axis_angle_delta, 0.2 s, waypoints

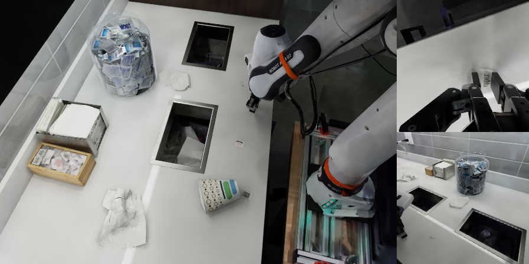R 289 -230 13, -1 0 -100, 27 96 0, 21. Camera 320 493 905, 13 -53 -84, -97 -24 0

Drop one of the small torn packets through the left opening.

position: 0.5 0.1 1.5; rotation: -0.08 -0.48 0.87 0.2; gripper: 0.0
